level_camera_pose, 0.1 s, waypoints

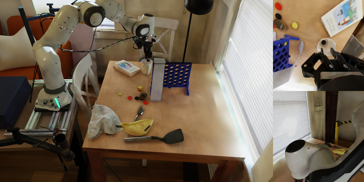R 81 874 1393, 1 100 -1, -29 1 96, 37. Camera 1009, 0 65 76, 100 0 0
R520718598501600499471501596037

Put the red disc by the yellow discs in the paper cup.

R503715578500600500471500596038
